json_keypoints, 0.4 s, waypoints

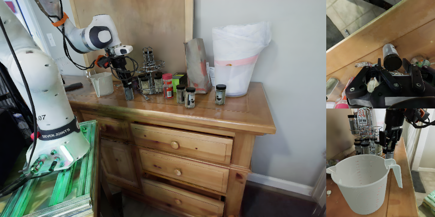R 290 275 80, 17 5 -98, -30 95 0, 59. Camera 216 -591 348, 26 85 -45, 94 -33 -9
{"arm": {"points": [269.8, 269.2, 198.4, 301.5, 237.5, 80.3, 278.0, 313.0, 80.2]}}

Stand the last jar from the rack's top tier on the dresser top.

{"arm": {"points": [311.5, 318.8, 373.7, 339.0, 286.7, 254.6, 302.9, 357.4, 253.6]}}
